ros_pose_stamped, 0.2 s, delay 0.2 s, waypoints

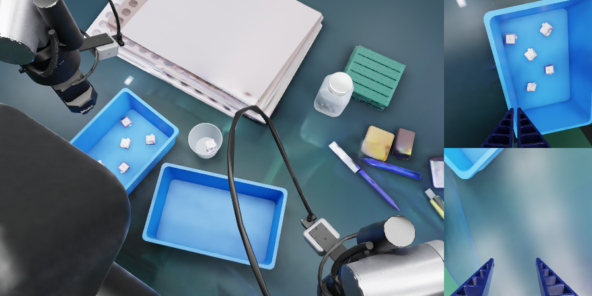R 251 -332 153, 3 9 -100, 94 -34 0, 47. L 269 237 165, 1 -8 -100, -29 -95 8, 6. Camera 125 -171 943, 27 17 -95, 54 -84 0
right_pose: {position: {x: 0.2512, y: -0.3320, z: 0.1534}, orientation: {x: -0.818, y: -0.573, z: -0.036, w: 0.028}}
right_gripper: {position: 0.0468}
left_pose: {position: {x: 0.2687, y: 0.2367, z: 0.1647}, orientation: {x: 0.988, y: -0.147, z: 0.010, w: 0.041}}
left_gripper: {position: 0.0061}

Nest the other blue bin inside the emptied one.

right_pose: {position: {x: 0.2518, y: -0.3320, z: 0.1534}, orientation: {x: -0.819, y: -0.571, z: -0.037, w: 0.027}}
right_gripper: {position: 0.0473}
left_pose: {position: {x: 0.2544, y: 0.2524, z: 0.1081}, orientation: {x: 0.996, y: -0.072, z: -0.003, w: 0.054}}
left_gripper: {position: 0.0445}
